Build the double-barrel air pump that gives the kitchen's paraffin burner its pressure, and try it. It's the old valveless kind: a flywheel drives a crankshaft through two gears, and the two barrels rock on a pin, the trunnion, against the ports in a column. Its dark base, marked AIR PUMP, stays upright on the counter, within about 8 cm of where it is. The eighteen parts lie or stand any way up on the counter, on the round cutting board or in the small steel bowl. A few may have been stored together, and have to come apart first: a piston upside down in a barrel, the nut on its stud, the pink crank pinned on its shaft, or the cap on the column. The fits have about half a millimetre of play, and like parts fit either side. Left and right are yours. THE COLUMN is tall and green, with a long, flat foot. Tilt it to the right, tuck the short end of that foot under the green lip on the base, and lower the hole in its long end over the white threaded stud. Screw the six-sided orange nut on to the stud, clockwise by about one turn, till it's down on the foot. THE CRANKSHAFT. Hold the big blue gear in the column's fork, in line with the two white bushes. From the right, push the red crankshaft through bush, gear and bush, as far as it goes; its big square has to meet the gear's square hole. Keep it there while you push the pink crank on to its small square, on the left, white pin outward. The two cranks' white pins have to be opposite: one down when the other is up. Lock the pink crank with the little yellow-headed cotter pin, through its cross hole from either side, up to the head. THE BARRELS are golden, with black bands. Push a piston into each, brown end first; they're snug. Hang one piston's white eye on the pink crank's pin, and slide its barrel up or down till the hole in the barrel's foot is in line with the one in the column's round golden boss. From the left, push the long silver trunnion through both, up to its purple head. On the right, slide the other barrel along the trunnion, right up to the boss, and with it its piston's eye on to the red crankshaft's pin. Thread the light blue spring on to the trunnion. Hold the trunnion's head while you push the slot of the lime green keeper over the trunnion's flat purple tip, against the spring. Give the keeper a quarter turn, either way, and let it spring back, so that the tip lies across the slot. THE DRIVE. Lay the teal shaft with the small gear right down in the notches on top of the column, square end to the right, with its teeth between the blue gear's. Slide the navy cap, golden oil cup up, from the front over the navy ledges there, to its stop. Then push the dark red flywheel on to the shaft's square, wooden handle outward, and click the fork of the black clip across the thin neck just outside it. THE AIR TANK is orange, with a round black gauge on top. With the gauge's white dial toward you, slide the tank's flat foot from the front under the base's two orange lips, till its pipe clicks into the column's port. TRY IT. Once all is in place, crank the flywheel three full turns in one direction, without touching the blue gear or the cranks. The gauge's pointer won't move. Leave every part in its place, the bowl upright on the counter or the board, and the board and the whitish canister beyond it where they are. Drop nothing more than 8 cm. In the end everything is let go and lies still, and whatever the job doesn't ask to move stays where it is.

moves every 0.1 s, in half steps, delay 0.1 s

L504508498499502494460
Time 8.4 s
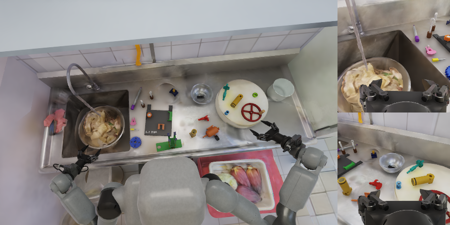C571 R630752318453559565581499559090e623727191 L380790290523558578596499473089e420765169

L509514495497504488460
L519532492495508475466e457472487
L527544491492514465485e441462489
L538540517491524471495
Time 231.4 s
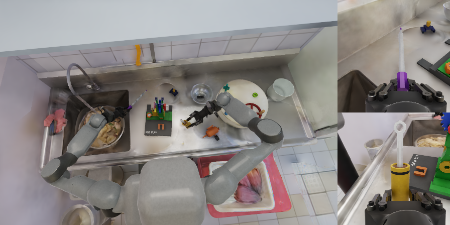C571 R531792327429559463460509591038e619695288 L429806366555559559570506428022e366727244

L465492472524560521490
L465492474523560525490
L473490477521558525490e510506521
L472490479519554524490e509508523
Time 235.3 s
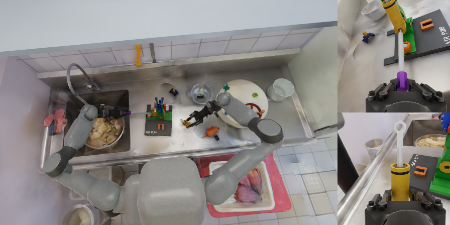C571 R531792327429559463460509591038e619695288 L430803355571565526498539408022e368726251

L524496501
L528496499
L520498498
L516498498
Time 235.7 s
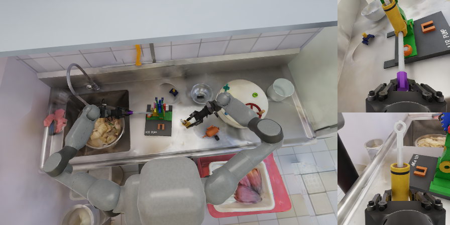C571 R531792327429559463460509591038e619695288 L434803354571565525498539408022e368727251

L518498500
L520498500
L516498500
L510498499
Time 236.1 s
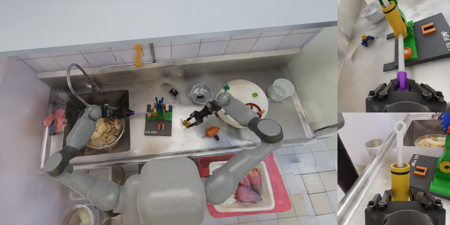C571 R531792327429559463460509591038e619695288 L437803354571565526498539408022e368727252

L510498499
L510498499
L512498499
L512498499
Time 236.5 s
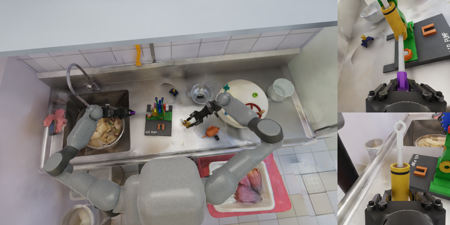C571 R531792327429559463460509591038e619695288 L438803354571565526498539408022e368727252

L510498499
L508500499
L506500499
L504500498
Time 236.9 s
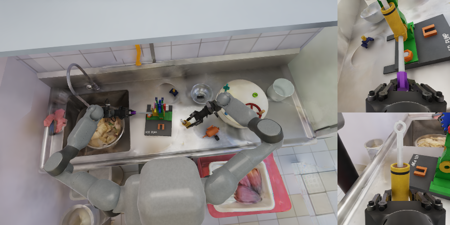C571 R531792327429559463460509591038e619695288 L439803355571565526498539408022e368727252

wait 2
L510500499
L516500500
L520498498
L518498498
